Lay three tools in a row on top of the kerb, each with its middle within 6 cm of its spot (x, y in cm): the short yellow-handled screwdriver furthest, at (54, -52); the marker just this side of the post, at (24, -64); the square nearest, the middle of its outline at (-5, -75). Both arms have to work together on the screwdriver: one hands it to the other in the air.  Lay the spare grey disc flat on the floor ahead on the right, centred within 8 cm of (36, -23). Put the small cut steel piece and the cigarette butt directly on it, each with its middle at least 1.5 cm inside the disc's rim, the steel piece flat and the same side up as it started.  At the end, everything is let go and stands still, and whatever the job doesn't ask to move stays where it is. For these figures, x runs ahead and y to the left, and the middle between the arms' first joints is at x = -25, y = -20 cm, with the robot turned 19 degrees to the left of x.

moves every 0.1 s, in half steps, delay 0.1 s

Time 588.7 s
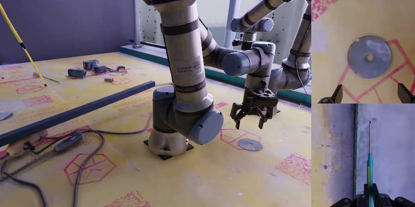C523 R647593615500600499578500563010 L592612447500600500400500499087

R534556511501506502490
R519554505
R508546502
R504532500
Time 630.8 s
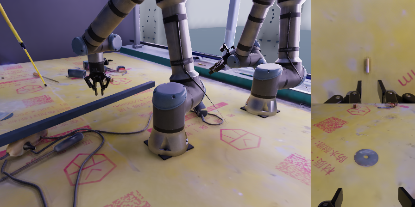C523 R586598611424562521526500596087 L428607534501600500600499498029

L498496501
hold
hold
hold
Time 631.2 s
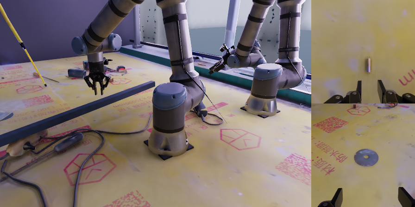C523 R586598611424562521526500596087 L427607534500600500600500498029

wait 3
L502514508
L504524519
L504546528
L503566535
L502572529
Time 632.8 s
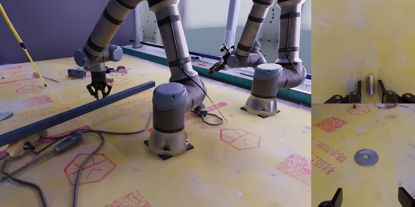C523 R586598611424562520526500596087 L427620539500600500600500498029

L502500499500502500471
L502498499500502500471
hold
L500496500500500500484
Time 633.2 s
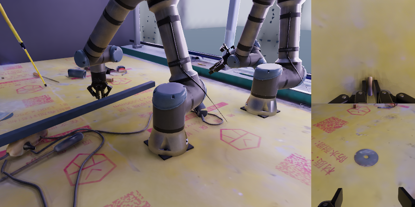C523 R586598611424562520526500596087 L428621539500600500600500497015

L500496500500500500493
L500496500500500500493
L500496500500500500493
L498496501
hold
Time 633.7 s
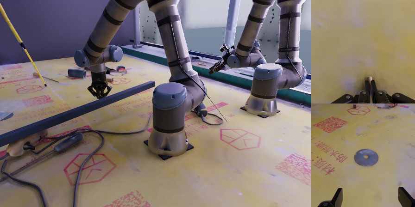C523 R586598611424562520526500596087 L428621539500600500600500497006

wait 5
L503484501
L504466503
L521444513500508500493
L538426527500514500493
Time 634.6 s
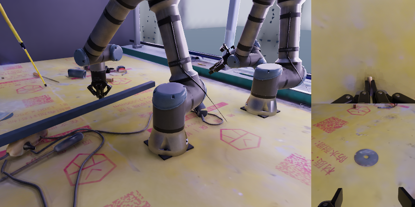C523 R586598611424562520526500596087 L428619539500600500600500497006

L576438554500528500493
L609454576500542500493
L640472598500554500493
L662486613500562500493
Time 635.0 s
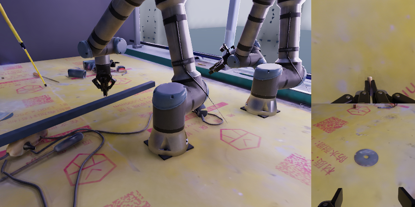C523 R586598611424562520526500596087 L435611545500600500599500487006

L675494624500566500493
L684498628500570500493
L688502631500572500493
L691504632500572500493
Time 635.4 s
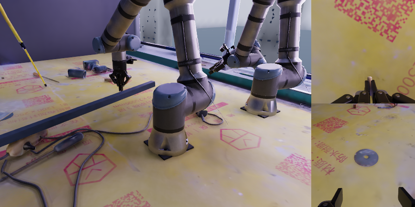C523 R586598611424562520526500596087 L455610559500600500592500460006

L692504633500572500493
L692504633499572498493
L692504633499572498493
L693504632499572498493
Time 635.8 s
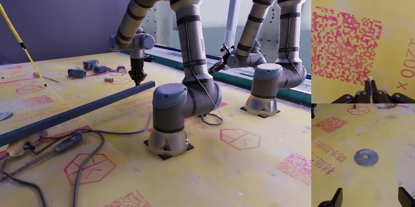C523 R586598611424562520526500596087 L475610574500600500578500438006

L693504632500572500493
L693504632500572500493
L693504632500574500493
L692504631500574500493
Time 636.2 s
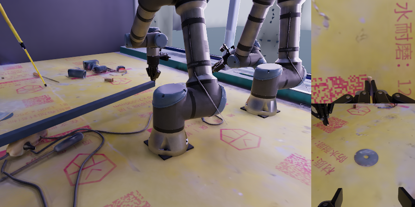C523 R586598611424562520526500596087 L501610592500600500553500415006

L689504628498572501493
L685506626498570501493
L667506615498564501493
L653506605500558500493
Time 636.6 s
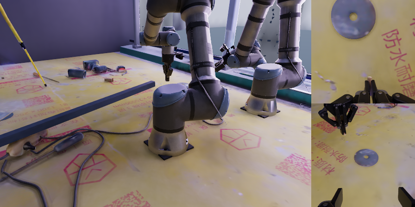C523 R586598611424562520526500596087 L523610608500600500525500403006

L623516585500546500493
L599526566500536500493
L567542542500524500493
L541554525499516498493
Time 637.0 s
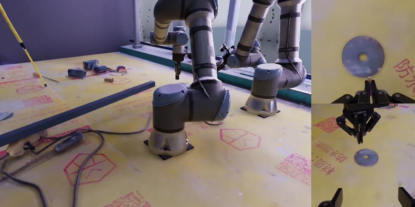C523 R586598611424562520526500596087 L539611619500600501504501400006

L523554512497508499493
L513548507
L506536503
L503526501
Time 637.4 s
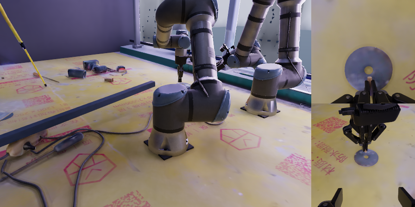C523 R586598611424562520526500596087 L543617622500600500500500400006

L502516499500500500519
L502510499500500500519
L502508499500500500519
L501508497500500500519
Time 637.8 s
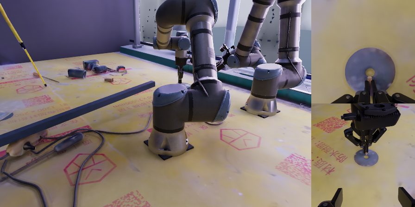C523 R586598611424562520526500596087 L543618622500600500499500400011

L501506497500500500509
L501504497
hold
hold
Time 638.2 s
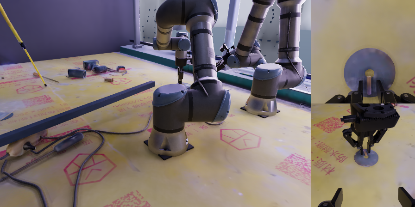C523 R586598611424562520526500596087 L543619622500600500499500400025

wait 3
L497484499
L497468499
L489446481500500500526
L480428465500498500526
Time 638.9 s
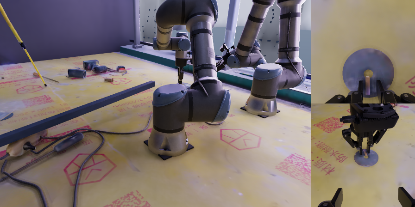C523 R586598611424562520526500596087 L543619621500600500499500400025

L463434429500498500526
L446448395500496500526
L430462363500494500512
L420474341500494500500
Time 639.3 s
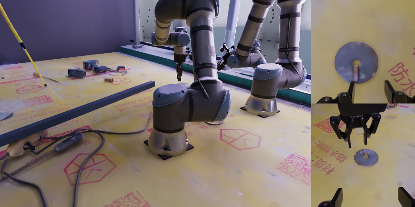C523 R586598611424562520526500596087 L539611614500600499500499400051

L413480324500492500500
L411484316500492500500
L410486314500492500500
L410488314502492499500
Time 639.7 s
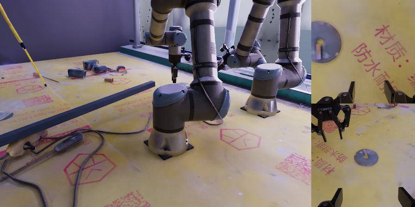C523 R586598611424562520526500596087 L529609594500600499503499400050

L416490325502492499500
L421492338502494499500
L433492361500494500500
L442494381
